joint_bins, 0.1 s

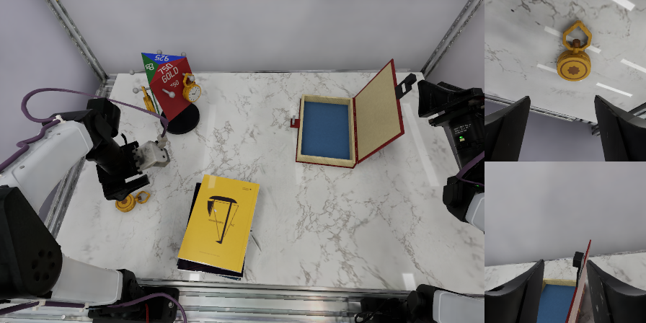R joints -14 79 32 63 -20 23, 417 -328 283, 96 13 27, 21 -93 -29, 47. L joints 8 91 63 -60 -2 73, 264 381 86, 4 2 -100, -90 -43 -5, 72. Camera -3 24 704, 48 7 -87, 5 -100 -5

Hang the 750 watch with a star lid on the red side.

128 128 128 128 128 128 133 128 128 127 128 128 128 210
